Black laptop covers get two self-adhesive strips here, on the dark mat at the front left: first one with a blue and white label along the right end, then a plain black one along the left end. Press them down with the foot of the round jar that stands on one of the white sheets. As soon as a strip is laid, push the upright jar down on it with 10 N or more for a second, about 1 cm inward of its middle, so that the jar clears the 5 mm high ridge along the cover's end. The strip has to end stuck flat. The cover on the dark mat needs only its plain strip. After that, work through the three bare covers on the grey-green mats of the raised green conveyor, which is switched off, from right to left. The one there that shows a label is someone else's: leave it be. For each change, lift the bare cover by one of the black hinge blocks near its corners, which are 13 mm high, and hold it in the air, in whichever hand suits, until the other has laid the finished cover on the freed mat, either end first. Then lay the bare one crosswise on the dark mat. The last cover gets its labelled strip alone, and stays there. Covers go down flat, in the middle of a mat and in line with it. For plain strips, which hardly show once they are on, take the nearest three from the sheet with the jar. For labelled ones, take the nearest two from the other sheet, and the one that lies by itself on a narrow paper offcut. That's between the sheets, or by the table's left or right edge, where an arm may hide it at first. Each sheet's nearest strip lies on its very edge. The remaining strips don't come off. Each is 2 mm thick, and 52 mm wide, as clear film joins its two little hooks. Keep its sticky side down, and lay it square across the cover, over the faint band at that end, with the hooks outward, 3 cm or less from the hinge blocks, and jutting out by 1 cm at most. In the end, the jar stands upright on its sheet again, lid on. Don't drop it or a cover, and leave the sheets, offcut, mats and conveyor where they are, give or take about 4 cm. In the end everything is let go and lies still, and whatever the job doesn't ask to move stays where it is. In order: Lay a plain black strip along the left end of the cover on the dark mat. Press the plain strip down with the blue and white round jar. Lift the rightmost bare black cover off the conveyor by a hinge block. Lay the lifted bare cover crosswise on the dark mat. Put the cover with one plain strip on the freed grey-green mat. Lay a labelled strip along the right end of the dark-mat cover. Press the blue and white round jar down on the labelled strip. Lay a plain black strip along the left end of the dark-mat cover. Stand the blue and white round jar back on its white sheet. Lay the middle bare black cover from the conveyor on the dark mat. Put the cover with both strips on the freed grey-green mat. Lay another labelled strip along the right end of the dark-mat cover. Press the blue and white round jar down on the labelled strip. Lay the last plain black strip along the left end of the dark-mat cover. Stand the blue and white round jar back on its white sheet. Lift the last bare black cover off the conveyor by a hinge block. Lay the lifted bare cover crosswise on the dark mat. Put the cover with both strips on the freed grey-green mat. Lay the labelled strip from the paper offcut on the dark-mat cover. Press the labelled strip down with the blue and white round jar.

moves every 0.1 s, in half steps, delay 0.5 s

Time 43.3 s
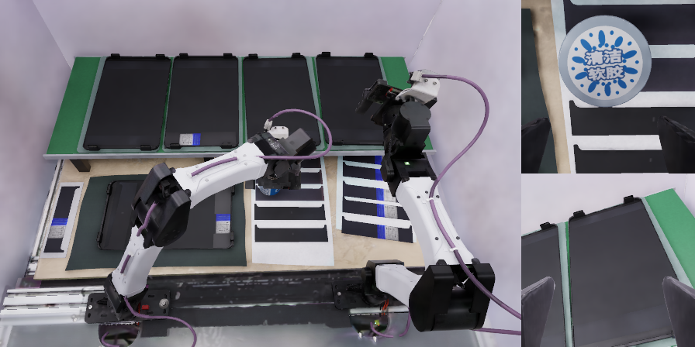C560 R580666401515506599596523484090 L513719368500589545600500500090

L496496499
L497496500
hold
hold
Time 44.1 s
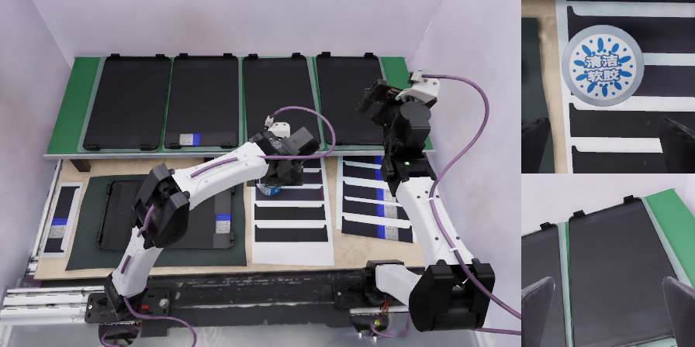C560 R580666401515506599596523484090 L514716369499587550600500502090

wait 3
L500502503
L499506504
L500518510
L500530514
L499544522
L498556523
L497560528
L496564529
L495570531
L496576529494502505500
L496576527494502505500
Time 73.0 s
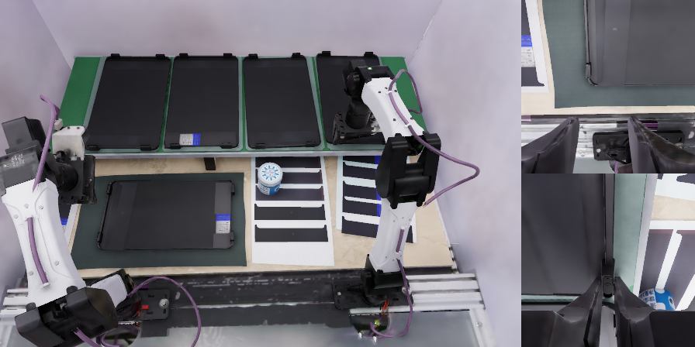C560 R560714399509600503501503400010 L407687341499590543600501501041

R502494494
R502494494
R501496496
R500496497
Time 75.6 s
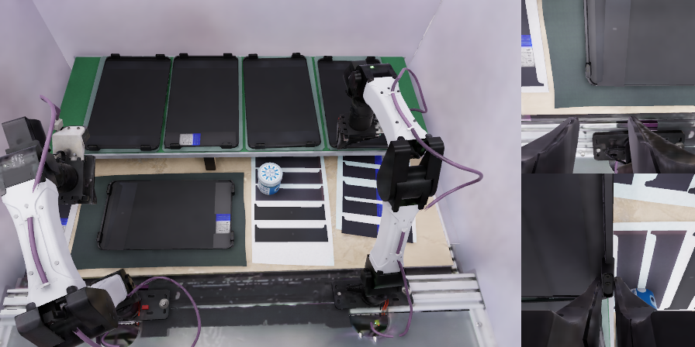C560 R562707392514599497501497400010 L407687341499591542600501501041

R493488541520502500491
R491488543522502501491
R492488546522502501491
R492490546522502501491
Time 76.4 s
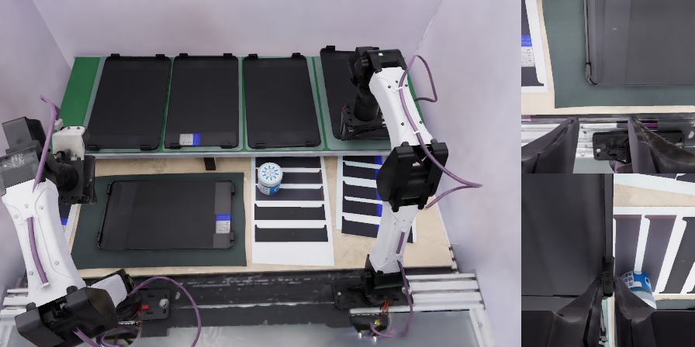C560 R562698392514599500501500400010 L407687341499591542600501501041

R500498507
hold
hold
hold
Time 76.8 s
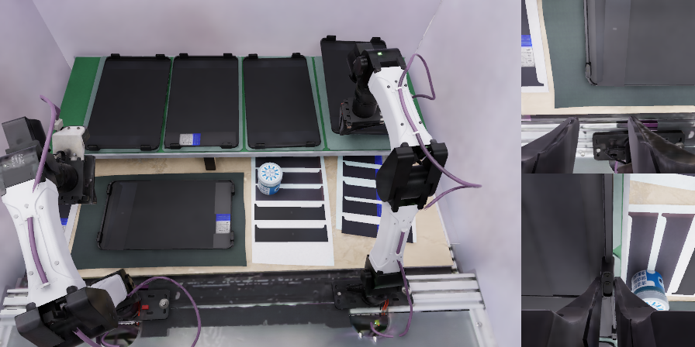C560 R561697397514599508500508400010 L407687341499591542600501501041

hold
R494500488500486500491
R487500481502472501491
R474500457503444500491
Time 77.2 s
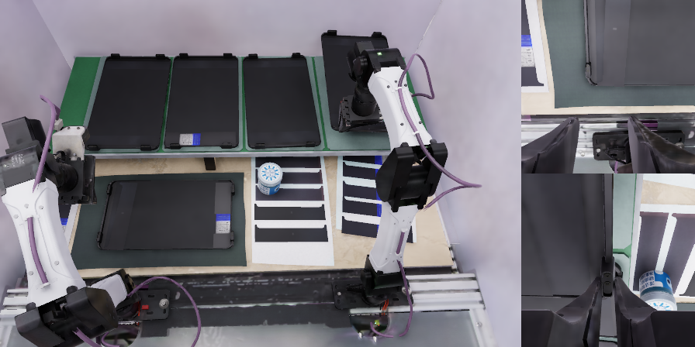C560 R561697398514599509500510400010 L407687341499591542600501501041

R461498430503422500491
R453486407504408501491
R447478398505402503491
R446480397505402506491
R446490397501402506491
R444500396498404506491
R444502396497404508491
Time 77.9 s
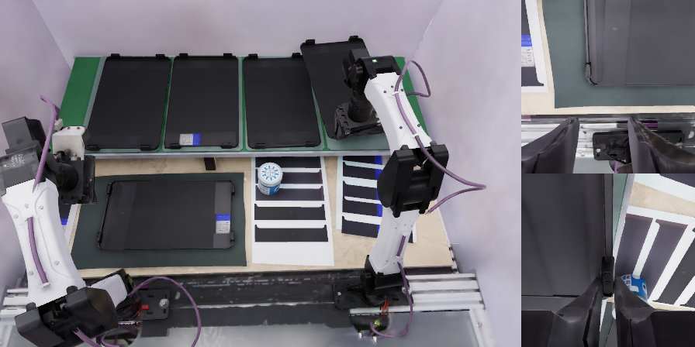C560 R558700390513599511527507404010 L407687341499591542600501501041

R445502394497406508491
R445500394497406508491
R444500396497408510491 L512500497498494499500
R444502396497410510491 L523498492497488498500
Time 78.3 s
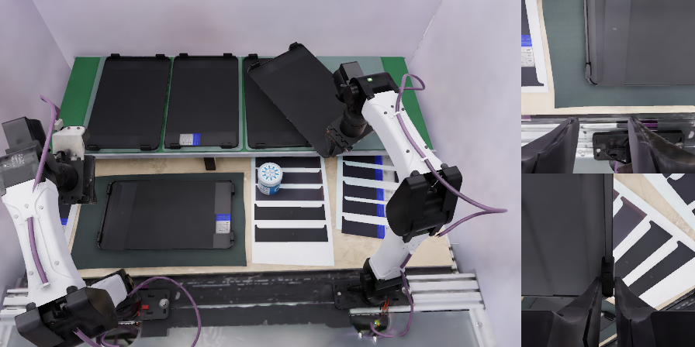C560 R552697375508598517567508426010 L407687341499591542600501501041

R447510403496422509491 L557492482497478498500
R450516408494434508491 L589484475497470498500
R460528425491454506491 L619480474498480496500
R468540438489470505491 L627480477500486497500
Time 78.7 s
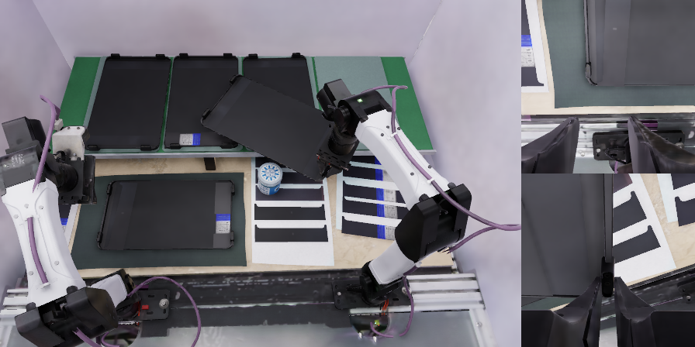C560 R546697362502598518590506457010 L407687341499591542600501502041

R478542455489484505491 L612494484498494499500
R481540464489492505491 L599502492500500500500
R486526475493496507491 L572516502502494501500
R487516481494498508491 L557528509500488503500
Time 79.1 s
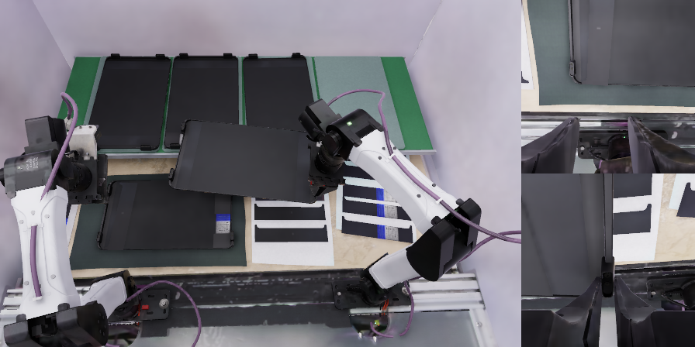C560 R539698348496598518600505496010 L420685339499590543600500504041

R489512485494500508491 L540532513500484503500
R490508483494500508491 L529526518503486502500
R493508483493500507491 L516512519506488502500
R494510481493500507491 L508504516506490502500
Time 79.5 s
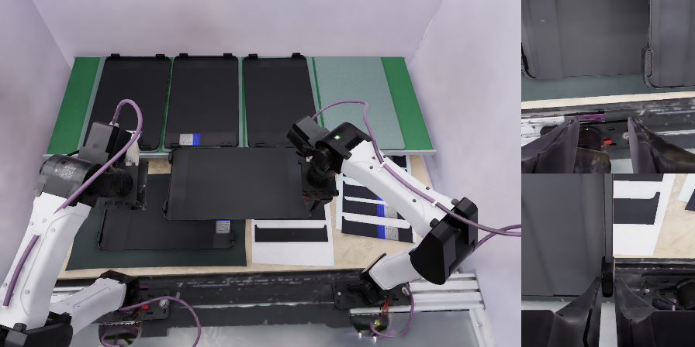C560 R537703344497599515600502503010 L439685336504591542600498495041

R494508481493500507491 L502500514505494503500
R493502485495500507491 L500502510502496504500
R491498491495500507491 L499500509
R493498495 L500500507
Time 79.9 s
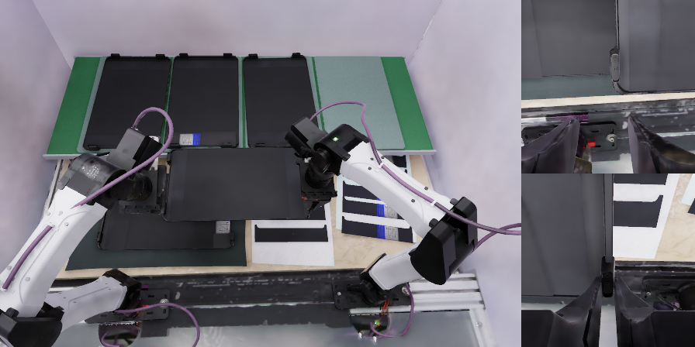C560 R536703345497599516600503503010 L444690337503592540600498498041

L500500507
L499498504
L499498504
hold
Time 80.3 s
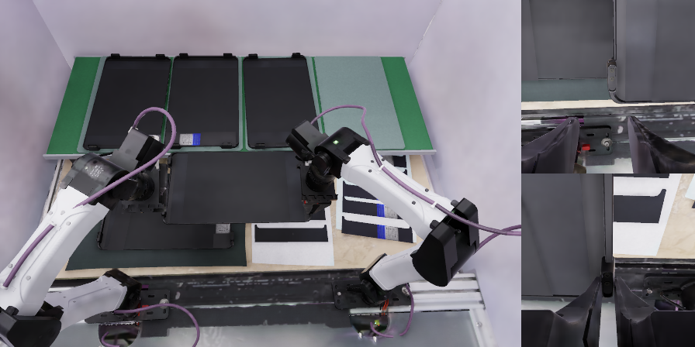C560 R537704343495599514600504502010 L445690337502591541600498501041

hold
hold
hold
L502504501501500498500
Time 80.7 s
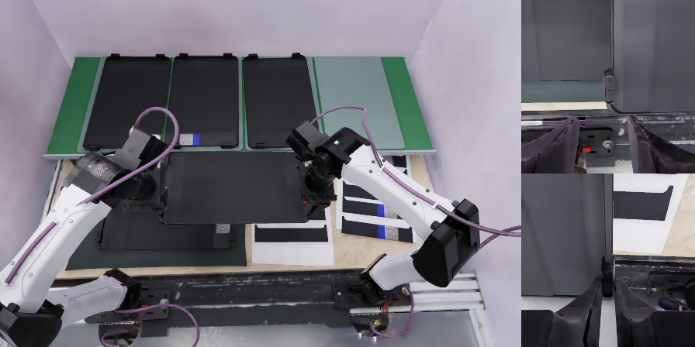C560 R536704342493599512600506502010 L445690338500591542600499502041

L503510502501500496500
L505524506499498494500
L507538507497498490500
L505544506497498490500
L507542507498498489500
L508532506500500490500
L507526505501500491500
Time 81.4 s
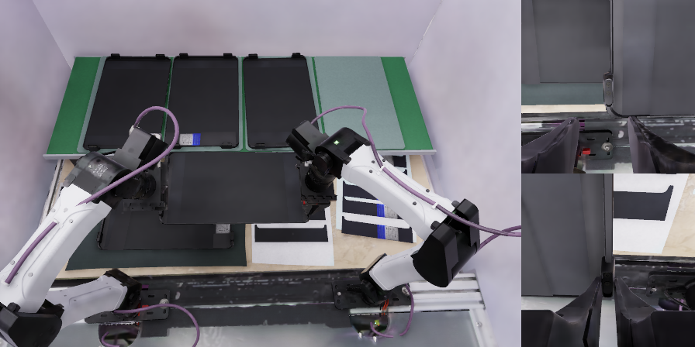C560 R536704342493599512600506502010 L445691339500591543600499502041

L506522502501502491500
L503524500502502494500
L501522498
L501524498
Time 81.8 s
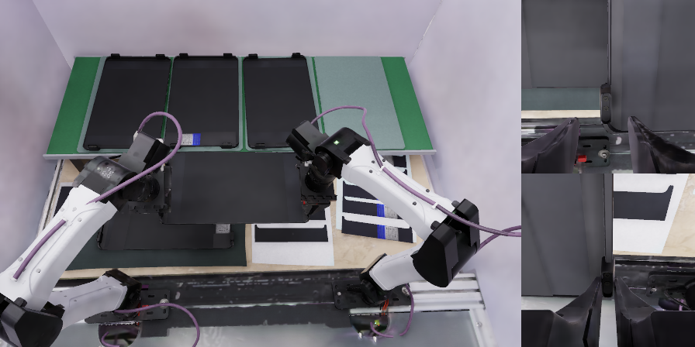C560 R536704342493599512600506502010 L446698340501591540600497503041

L501522498501500496460
L500524497498500496460
L497524493497500498473
R496500499 L496524495497500498492
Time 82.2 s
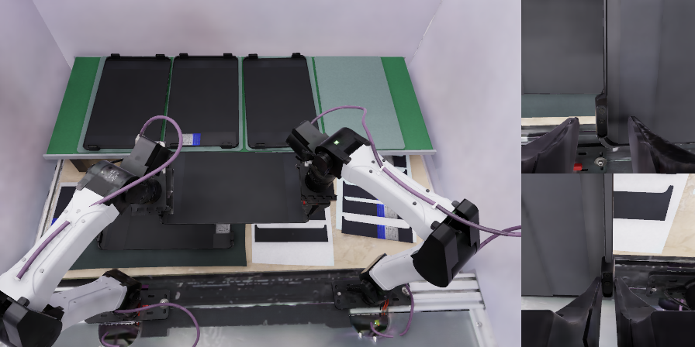C560 R536704342493599512600506502010 L446701341503591541600496503041

R496500499 L495522494497500498492
R494500498 L495518494497500498492
R494498498 L495512494
R494498498 L495510494
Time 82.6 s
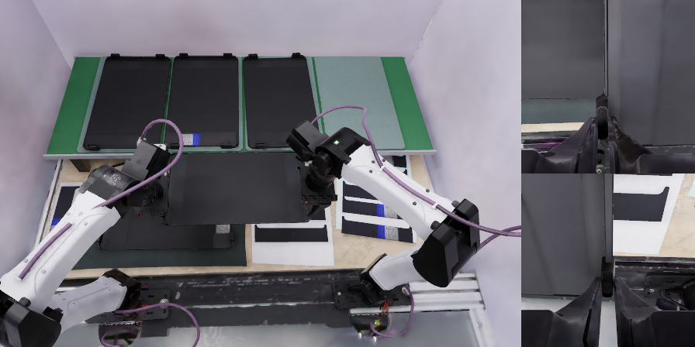C560 R536704342495599513600505502010 L447703341504591542600494503010

R496498499 L495510494
R496498499 L495510494
R496498499 L496508495
R496498499 L498504496
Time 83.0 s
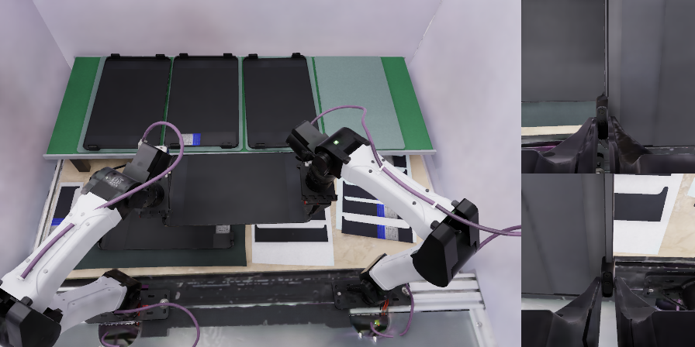C560 R536704342495599513600504502010 L447705341504591542600494503010

hold
hold
hold
R499498502502500501526
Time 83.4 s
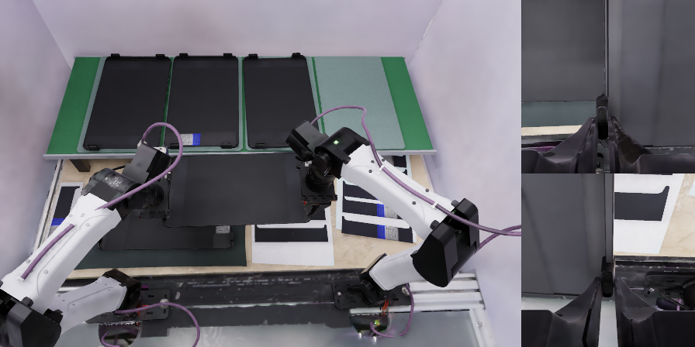C560 R536704342495599512600505502010 L447706341505591541600493503010

R499498502502500501526
R499498502503500500524
R513500502503502492500 L504492505
R519502501503502490500 L509490509505500496492
R520502502503502490500 L509490509505500496492
R520502500503502490500 L509490509505500496492
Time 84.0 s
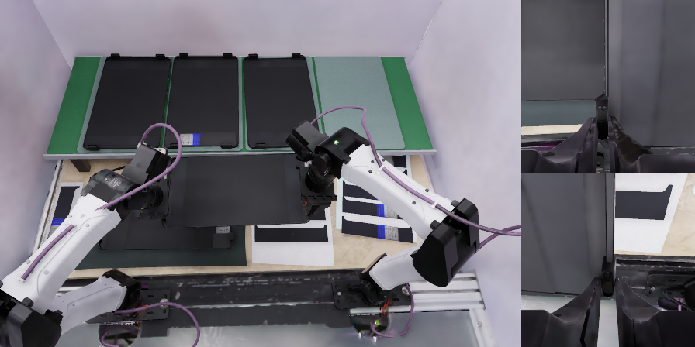C560 R534704342490599511599510503033 L446707340504592540600495503010

R517502497501502491500 L507490510505500496492
R512500497500500493500 L507490510505500496492
R508498496 L507490510507500497492
R505496496 L507490510507500497492
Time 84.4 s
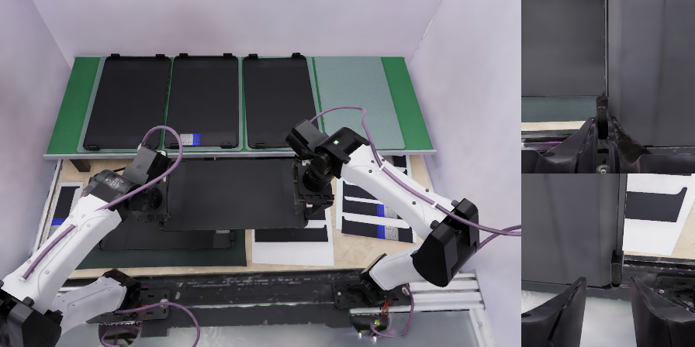C560 R533704342489599512599511503036 L445708339503592539600496503010

R501486498 L505490511508498499492
R498476499 L504490508508498499492
R497456500 L499490504507500500492
R498444499 L496488502506502499492
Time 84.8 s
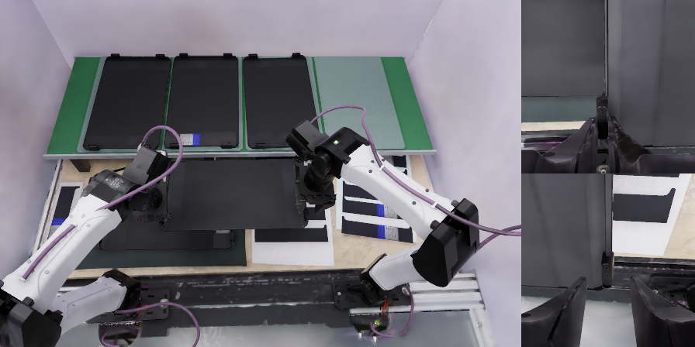C560 R536704342494599513600506502036 L446708339503592539600496503010

R501434496 L480482493501510498492
R503436492494500498500 L466478486498516499492
R505458489492500494500 L446468483498516496492
R507478487489500492500 L434462480498514496492
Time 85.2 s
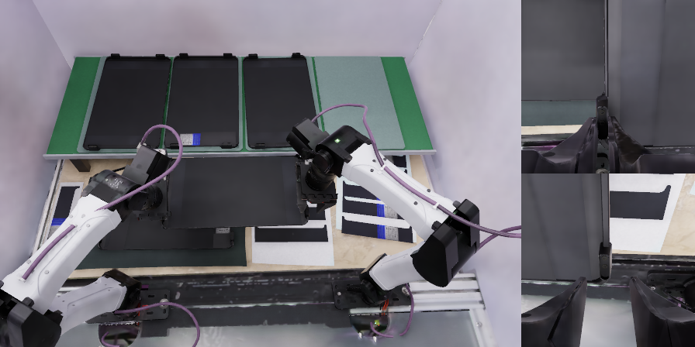C560 R536701343493599514600506502036 L446707340503591542600495503010

R505498489489500492500 L428462490499498494492
R503506492490500493500 L432466503499486494492
R490516497492500497500 L441480527497462493492
R476522503496502499500 L451490548497442493492
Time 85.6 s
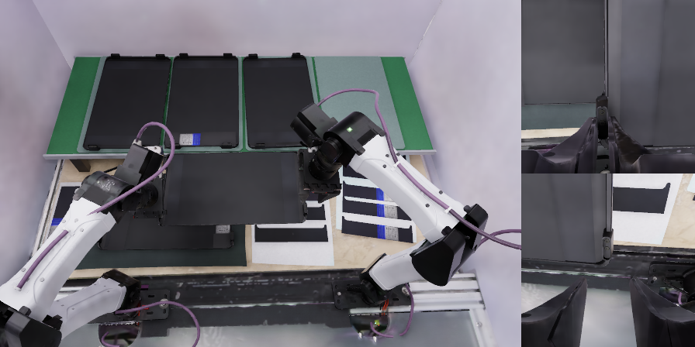C560 R535690343490598518600509503036 L443704341505589545600494502010

R434548510500506503500 L462502567494428491492
R395572516505510506500 L463506579499416492492
R363606510504510505493 L461506585500410493492
R349628505500510503493 L460502587503406495492
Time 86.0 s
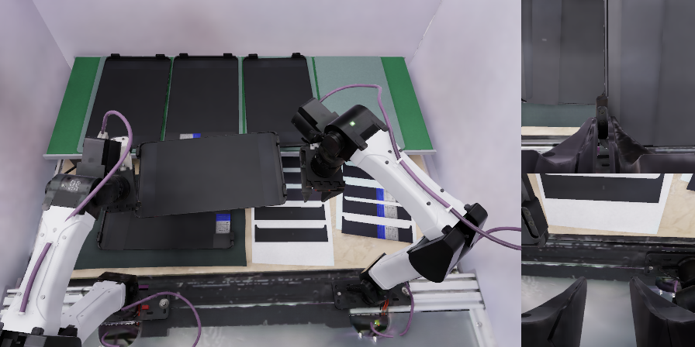C560 R536687342493599515600507502036 L429695344500586551599492513010

R347636501497510500494 L460500587502406497492
R349636498498508499500 L458502583501404498492
R361634492498506496500 L455504576498404499492
R369628487499504494500 L455508563494404501492
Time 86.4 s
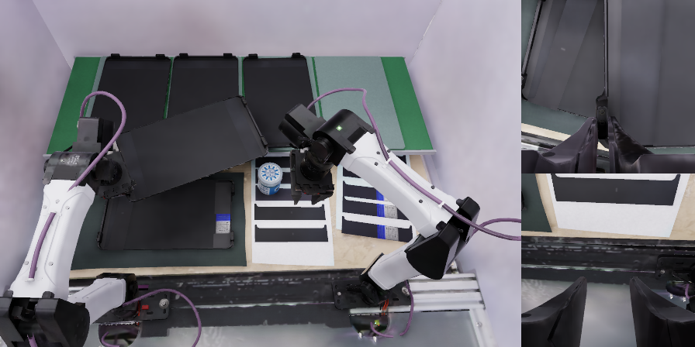C560 R526693341492598516600508502034 L424696354486588545589491545010

R389602490500502497500 L452508557490406503492
R405578496500500500500 L450510550487406505492
R438546500 L450508550488414506492
R463526503 L450508550487422508492
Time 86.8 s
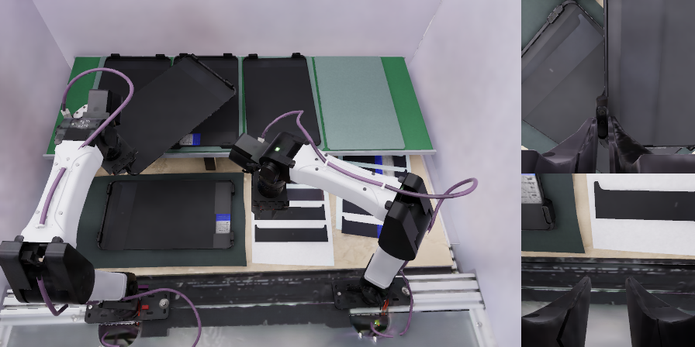C560 R507710339496599513600504501029 L421695368474588539566487574010

R482516502 L454508536489440509492
R490514500 L458506524490456510492
R490514500 L464508492487472511492
R491514499 L468504472485484511492
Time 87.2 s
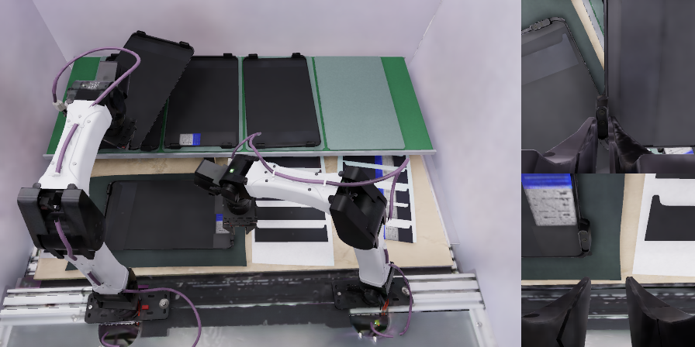C560 R491726337500599511600499502029 L417695386463590524526485596010

R491514499 L470504466483490513492
R491514499 L470506466483492513492
R494512498 L469508471485494514492
R496508499 L471510472485494514492
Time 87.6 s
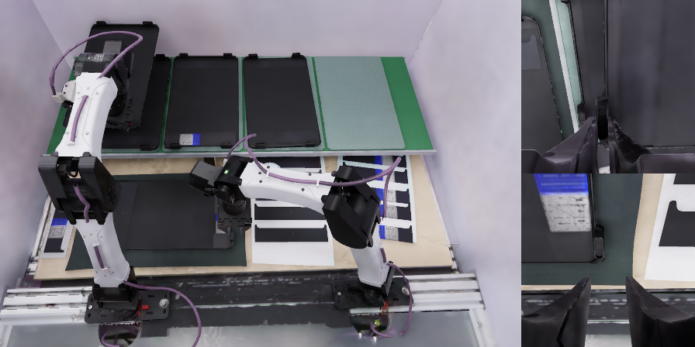C560 R490726337500599512600500501029 L415695397460590517504483599010

R497500500 L473510476486496512492
L480510480489496509492
L487508488494498505492
L495504494
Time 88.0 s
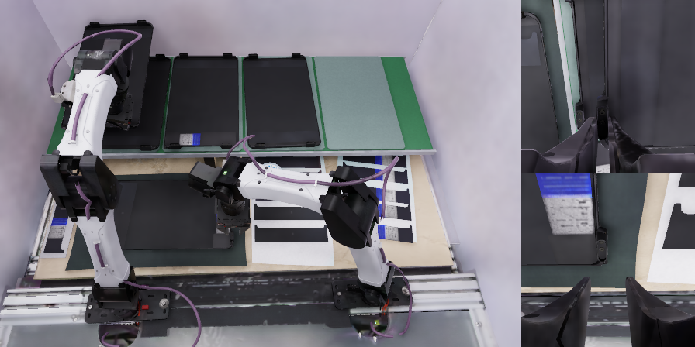C560 R489727337500599512600500501029 L415694396460590515501484599010

hold
L502502497
L504502498
hold
